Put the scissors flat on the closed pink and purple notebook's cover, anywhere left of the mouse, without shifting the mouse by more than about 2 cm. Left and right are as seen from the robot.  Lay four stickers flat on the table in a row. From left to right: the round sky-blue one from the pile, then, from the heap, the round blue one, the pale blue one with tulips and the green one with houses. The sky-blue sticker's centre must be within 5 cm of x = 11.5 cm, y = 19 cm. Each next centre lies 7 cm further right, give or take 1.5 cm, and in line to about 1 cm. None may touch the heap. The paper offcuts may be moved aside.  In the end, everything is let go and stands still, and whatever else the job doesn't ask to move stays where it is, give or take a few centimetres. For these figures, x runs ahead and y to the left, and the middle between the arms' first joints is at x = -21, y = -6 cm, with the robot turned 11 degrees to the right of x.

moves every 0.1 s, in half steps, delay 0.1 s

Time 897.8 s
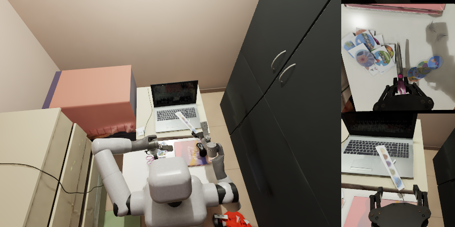C557 R550788401479557579597499526072e591780279 L475819357501600500523500403016e419704332

L566500518501538502490
L566500518502538499490
L566500518502536499490
L564500519501536502490
L567498520501538502490e554516514
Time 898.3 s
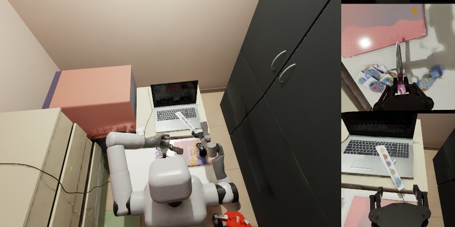C557 R550788401479557579597499526072e591780279 L493819361501600500489500401016e437701338

L567498520503538501490e546524511
L575502513499534498490
L575500513499536498490
L571500519500536500490e551524505
L566500518501536502490e544534505
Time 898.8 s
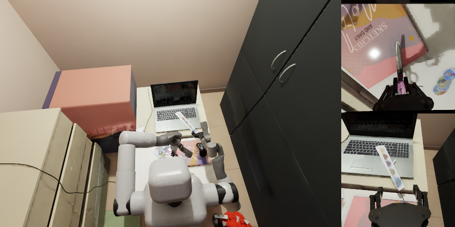C557 R550788401479557579597499526072e591780279 L510819365500600500456500410016e452704341

L572502512499534498490
L547500506499522498490
L538504510502518499490
L536508512502522499490e509552501
L546508503497522499490
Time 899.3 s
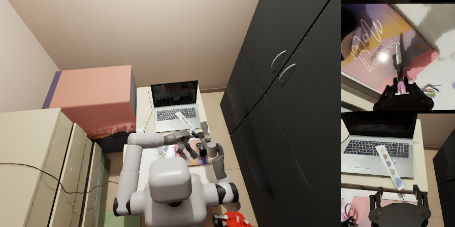C557 R550788401479557579597499526072e591780279 L522819369499600502435501424016e460710341

L531504497497510497490
L524510496497508497490
L518512502499512498490
L518516498497510499490
L516512498499508498490
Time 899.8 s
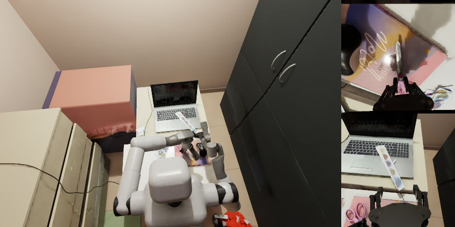C557 R550788401479557579597499526072e591780279 L528821370500600501426500433016e461722341

L517512494497506497490
L513510500499508498490
L515510499499508498490
L513508500500506500490
L511506494
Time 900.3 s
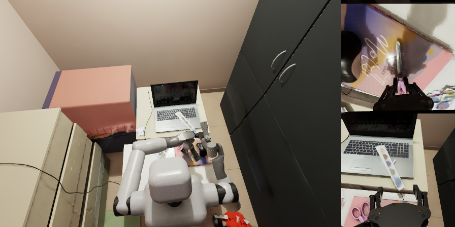C557 R550788401479557579597499526072e591780279 L531824371500600502421501439016e461731339

L507504491
L502500499
hold
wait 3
L500496500500500500540
L500494500500500500540
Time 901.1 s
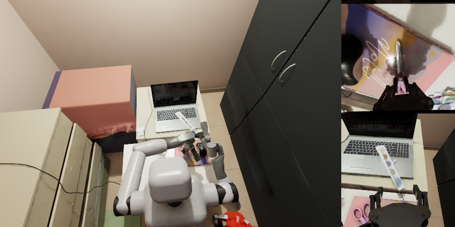C557 R550788401479557579597499526072e591780279 L532824370501600500421501439019e461734339

L494476496500500500533
L486460492500500500512
L481466488e472456512
L477480483e472456510
L452492475
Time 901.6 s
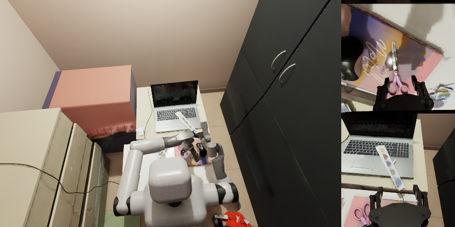C557 R550788401479557579597499526072e591780279 L530819367501600499421501439055e457730340

L443498461
L457500469
L459500468e462468501
L448500462e455460499
L450500474
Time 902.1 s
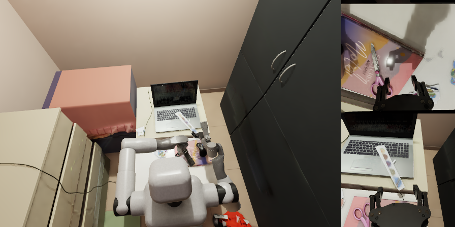C557 R550788401479557579597499526072e591780279 L519818359501600500421501439055e445724341

L453500470
L449500459
L456500467e466474493
L456500467e468470493
L445500465
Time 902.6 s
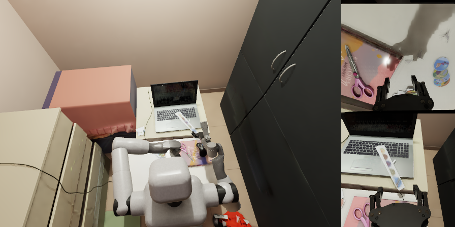C557 R550788401479557579597499526072e591780279 L508818350501600500421501439055e435719339

L454502466
L456500467
L448500462
L456500467
L459508468e472486487
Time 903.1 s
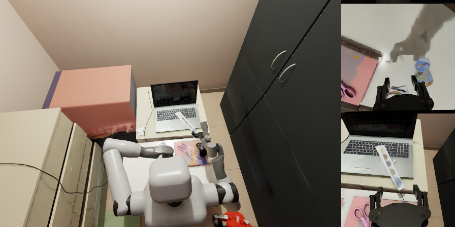C557 R550788401479557579597499526072e591780279 L496818342501600500421501439055e424716336

L457514469e472488487
L456516467
L474508482
L483512487
L483518489
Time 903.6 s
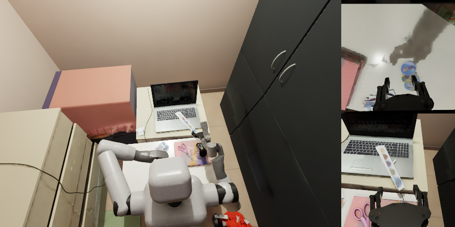C557 R550788401479557579597499526072e591780279 L488820335501600500421501439055e418714333

L482522485
L485518488
L488514490
L490512491498500501500
L490512491
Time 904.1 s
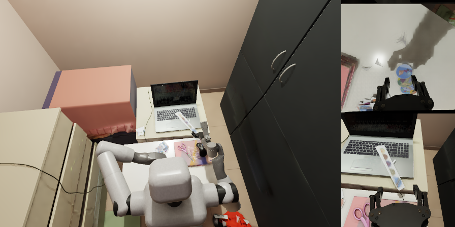C557 R550788401479557579597499526072e591780279 L485824333501600500421501439055e417716332

L489512493
L489512493
L494506494
L496502495
hold
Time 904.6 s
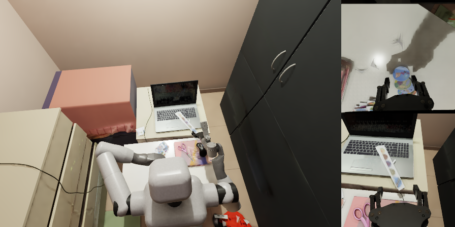C557 R550788401479557579597499526072e591780279 L483826332501600500421500439055e416717331

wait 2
L497508499
L497512499
L495514498
L495514498
L497514497
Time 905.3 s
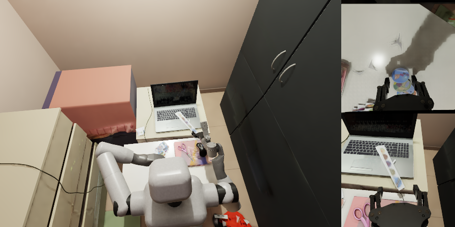C557 R550788401479557579597499526072e591780279 L483828332501600500421500439055e416718331

L497514499
L500512500
L500508500
L500506500
L500508500
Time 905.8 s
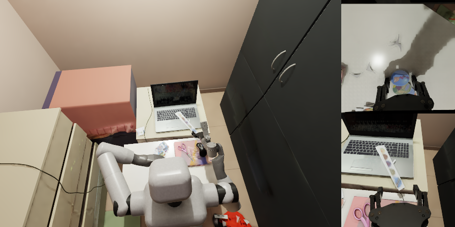C557 R550788401479557579597499526072e591780279 L482831332501600500421500439055e416719331

L499508498
L500500500
hold
L500498500
L500496500
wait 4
L500500500500500500484
L500500500500500500484
L500500500500500500490
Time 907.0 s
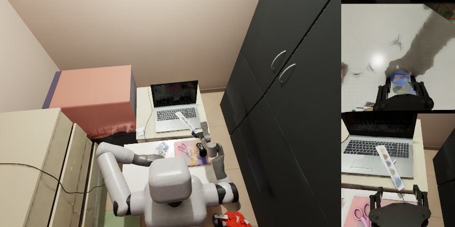C557 R550788401479557579597499526072e591780279 L482831332500600500421500439047e416719331

L500500500500500500495
L500500500500500500495
L500500500500500500495
L492480501500498500505
L482460502500496500500
L473464508502496499500
L467478508502496499500
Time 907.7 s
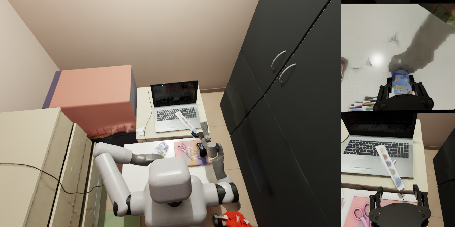C557 R550788401479557579597499526072e591780279 L480826332500600500422500438044e413716329

L447492507500494500500
L431500508500494500500
L429502509501492502500
L428500507501492502500e443504442
L428500507500494500500e439510433
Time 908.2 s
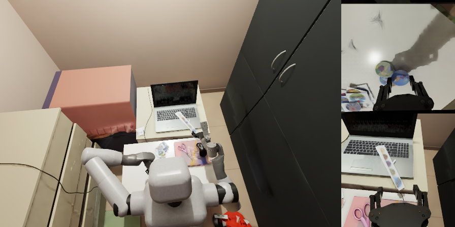C557 R550788401479557579597499526072e591780279 L466824334500600500425500434044e402712320

L431502504499492498500
L428502507500492500500
L424502508501492502500
L425502510501492502500e462514431
L427502510501492502500e463522426
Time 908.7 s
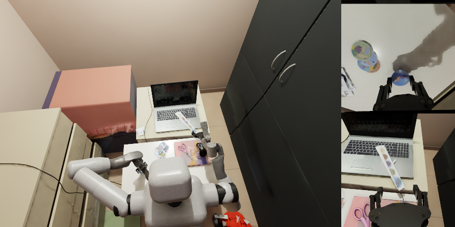C557 R550788401479557579597499526072e591780279 L448824336501600500428501431044e390712304

L429502509500492500500
L429502509500492500500
L425502510500492500500
L431506508500492500500
L439506507501492502500e489512459
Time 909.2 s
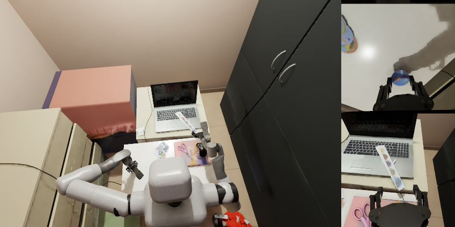C557 R550788401479557579597499526072e591780279 L430824338501600500432501427044e383714289

L457504505e493514470
L469512503
L475518503500496500500
L479518501
L482516498
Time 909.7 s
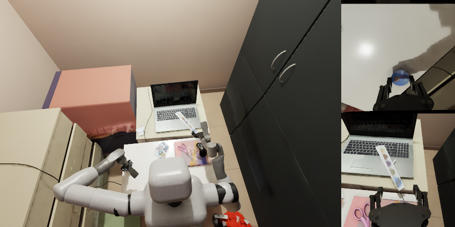C557 R550788401479557579597499526072e591780279 L421826340501600501435501424044e382716284

L484514497
L484514497
L487514498498498501500
L487512498
L489512498
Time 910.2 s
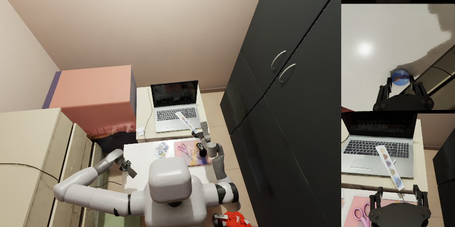C557 R550788401479557579597499526072e591780279 L418829340501600500436501423044e382716284

L492508496
L497504497
L499504496
L497504497
L497504497
L499502498
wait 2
L499498498500498500514
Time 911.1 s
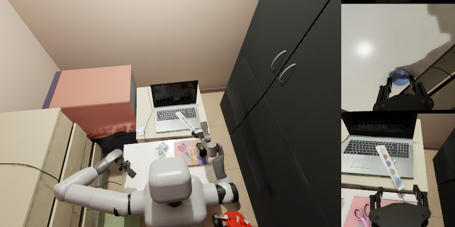C557 R550788401479557579597499526072e591780279 L417830340501600500436500423044e382716284

L500494500500498500512
L508472505500498500508
L518450515
L531454527
L537472531504498499500
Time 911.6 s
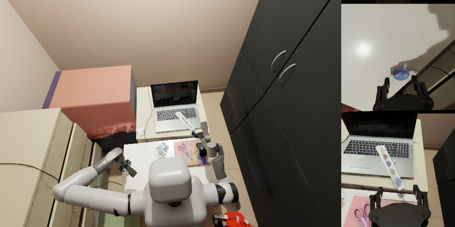C557 R550788401479557579597499526072e591780279 L419825340500600499437499422055e382715284

L550486537
L558494543501498502500
L563498545
L563498543500498500500
L561498544
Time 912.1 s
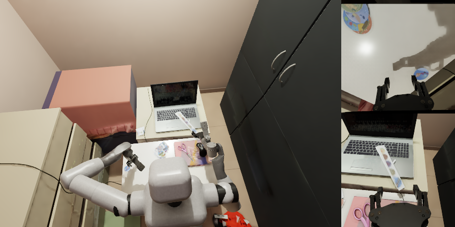C557 R550788401479557579597499526072e591780279 L433822350500600500439500421055e386715297

L561498544
L537498527
L537498527502498499500
L551500535
L564498543500498500500
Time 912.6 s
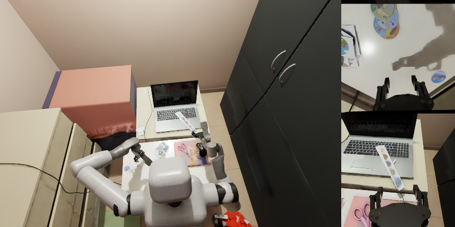C557 R550788401479557579597499526072e591780279 L445822358500600500440500420055e393716310

L537498527
L537498527
L549500535500496500500
L565498544
L539498526e535492532
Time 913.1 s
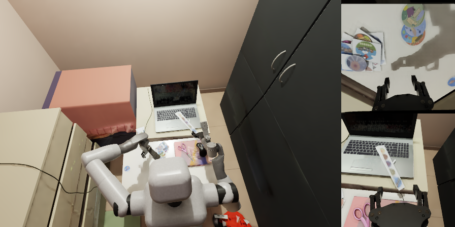C557 R550788401479557579597499526072e591780279 L457822367500600500441500419055e403718321

L539498526e537490531
L545498537501498502500
L556496542
L537498527502498499500
L531498521
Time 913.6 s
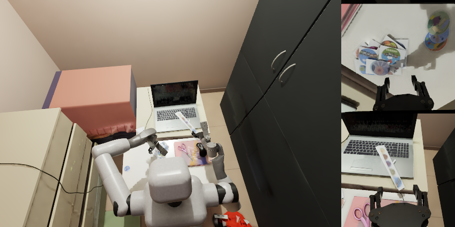C557 R550788401479557579597499526072e591780279 L469822374499600500442500419055e414718330

L531500521499496498500
L531498521e535492519
L523500515e530488517
L514498516
L513498512
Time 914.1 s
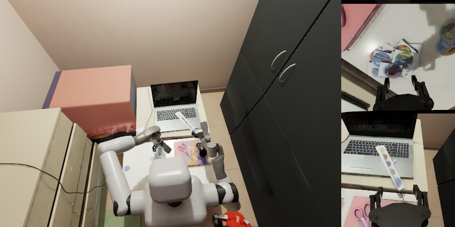C557 R550788401479557579597499526072e591780279 L475823378500600500443500418055e420718334

L509498507
L508502504
L510506505
L513508506
L513506506e518494508
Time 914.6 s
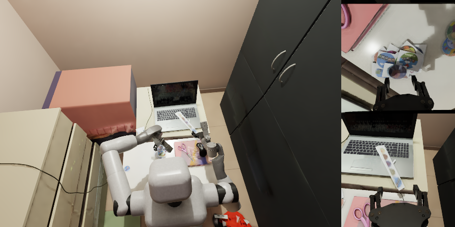C557 R550788401479557579597499526072e591780279 L477824380500600500443500418055e423718335

L508502504e513490506
L498498505
hold
hold
hold
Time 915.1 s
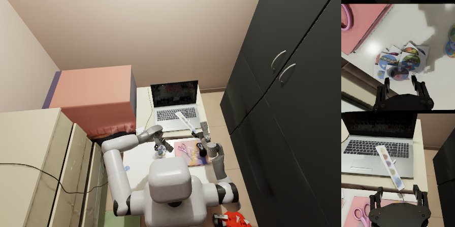C557 R550788401479557579597499526072e591780279 L478824381500600500443500418055e425718336

L504502501
L506506498
L507510495
L504510494
L503510497
L501510497
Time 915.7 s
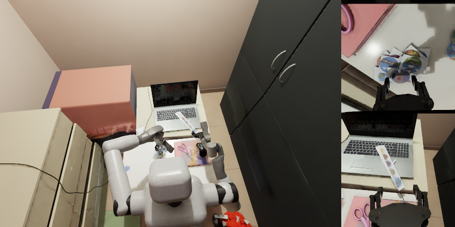C557 R550788401479557579597499526072e591780279 L479826380500600500443500418055e426719336

L499508498
L499508498
L500508500
L500508500
L500506500
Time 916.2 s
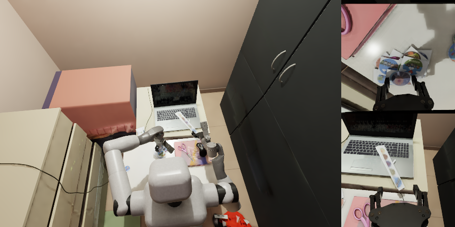C557 R550788401479557579597499526072e591780279 L480827380500600500444500417055e426720336

L500508500
L499506498
L499504498e505492502
L500500500
hold
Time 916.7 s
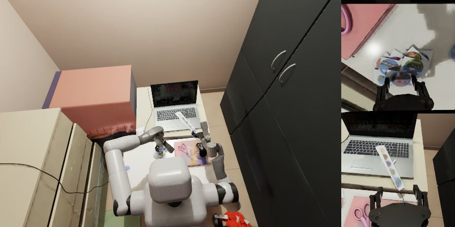C557 R550788401479557579597499526072e591780279 L480828381501600500444501417055e427719337

hold
hold
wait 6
L500500500500500500484
L500500500500500500484
L500500500500500500490
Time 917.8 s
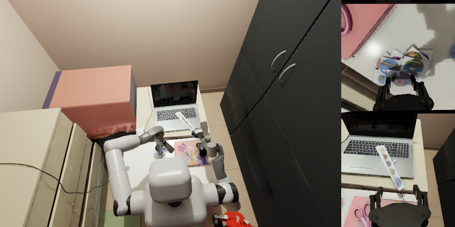C557 R550788401479557579597499526072e591780279 L480828381500600500444500417048e427719337

L502500499500500500495
L502500499500500500495
L502500499501500497495
L496484495499496498505
L490468491500492500500
L485470493502494499500
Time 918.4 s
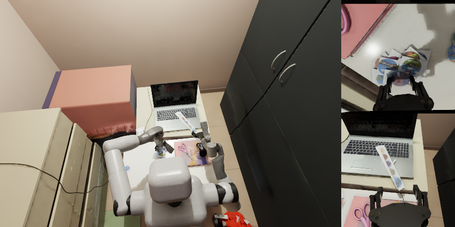C557 R550788401479557579597499526072e591780279 L479827379500600500445500416045e425718336

L483478489502496499500
L465488474500492500500
L450494463500488500500
L462498471500492500500
L464498471501494497500
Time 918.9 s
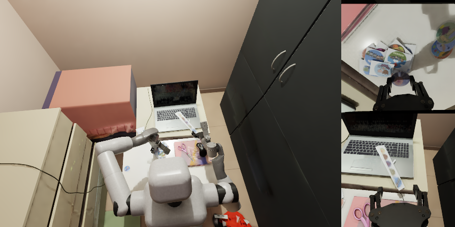C557 R550788401479557579597499526072e591780279 L470823373500600500451500413045e416715332

L453496464502490499500
L457498471500492500500
L462498471500492500500
L452496467502490499500
L460498472500492500500
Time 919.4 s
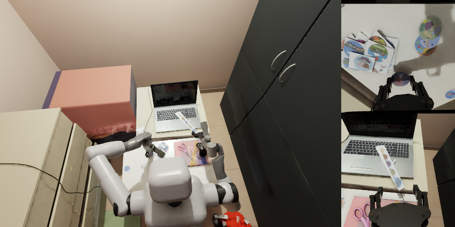C557 R550788401479557579597499526072e591780279 L460823365501600500458500409045e407713325

L460498472500492500500
L451496465502490499500
L460498472500492500500
L462498471500492500500
L451496465502490499500e459506445
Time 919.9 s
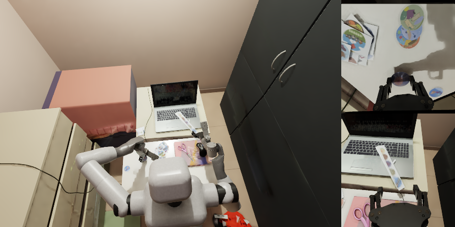C557 R550788401479557579597499526072e591780279 L449824357501600500465500406045e397712315

L459498470502492499500e465508451
L466502472500492500500
L464506473500492500500
L461508474500492500500
L478502487
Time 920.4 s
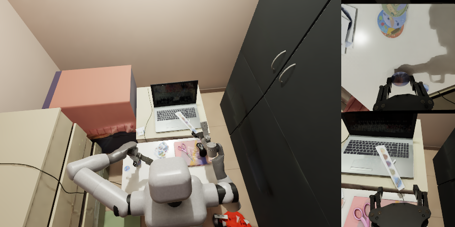C557 R550788401479557579597499526072e591780279 L439825349501600500472500404045e390713305

L486508492502496499500e488514479
L487514494502496499500e491518480
L487516488500494500500
L489512493
L492510496502496499500
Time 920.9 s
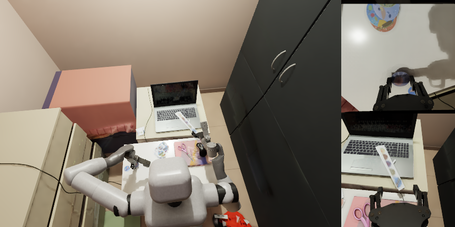C557 R550788401479557579597499526072e591780279 L434828346501600500476500403045e387715300

L492510495
L492508495
L490508495500498500500
L490508497
L496504499
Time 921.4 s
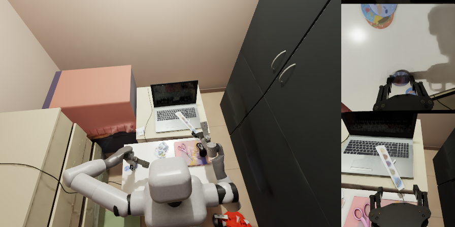C557 R550788401479557579597499526072e591780279 L433830344501600500478500402045e387716298

hold
hold
hold
L499496503500498500514
L499494503500498500511
L507474508500490500507
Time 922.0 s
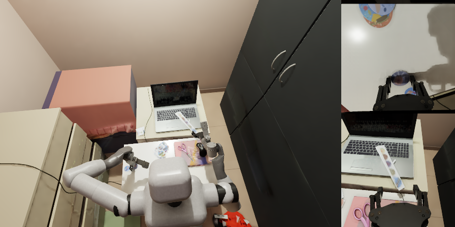C557 R550788401479557579597499526072e591780279 L432830344501600500478500402052e387716298

L516454513500482500500
L525458523502480499500
L529474528502482499500
L543488537502480499500
L554496544503476501500
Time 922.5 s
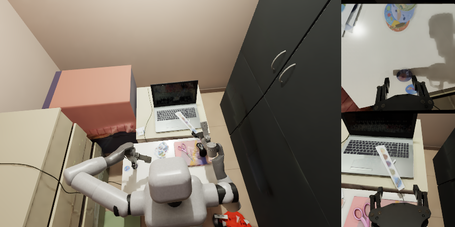C557 R550788401479557579597499526072e591780279 L437823348501600500495500400055e388716301

L550498539500482500500
L550498539500482500500
L552500545502476499500e534534545
L556500542502478499500e534534541
L555500540499476498500
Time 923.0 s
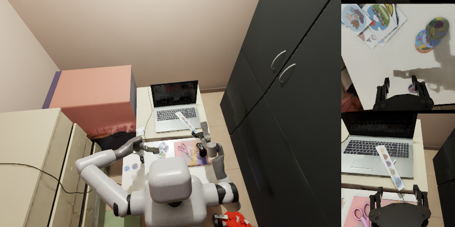C557 R550788401479557579597499526072e591780279 L450823358500600501515501401055e396721313

L558498543499476498500
L554500542500478500500
L556500542500478500500
L558500543500476500500
L555500540499478498500
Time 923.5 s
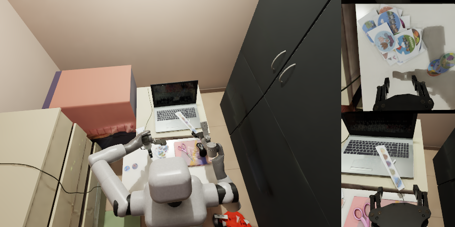C557 R550788401479557579597499526072e591780279 L464823368500600500536500407055e407728323

L543496548503478503500
L544498546503476501500
L541496543503482503500
L525498527501488502500e541480524
L521498522501490502500
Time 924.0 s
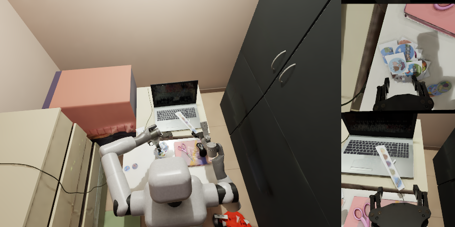C557 R550788401479557579597499526072e591780279 L476823378501600500553500415055e421724333

L517498524501490502500
L523500517500490500500
L520500514500492500500e528486513
L515500512500494500500e526480512
L505498515
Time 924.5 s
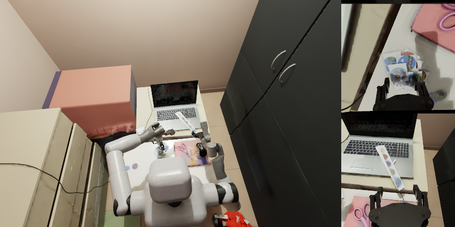C557 R550788401479557579597499526072e591780279 L481823382500600500560500420055e428723337

L504502511501496502500
L509506507500494500500
L510508505499494498500e525480510
L510506505499494498500e528470511
L495500510
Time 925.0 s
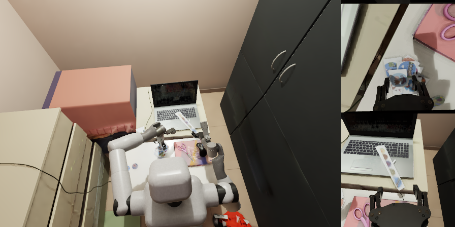C557 R550788401479557579597499526072e591780279 L484825383501600500564499423055e432721338

L496500506
hold
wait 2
L503502501
L504506499
L504510499
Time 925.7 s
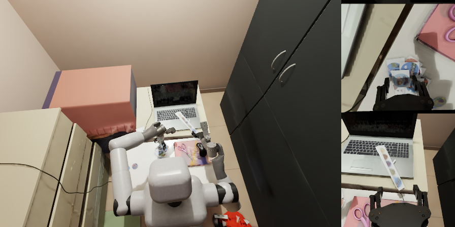C557 R550788401479557579597499526072e591780279 L483825385500600501564501424055e434719339

L503512497e524482506
L501512497e526476508
L493508505
L496508501
L500506500
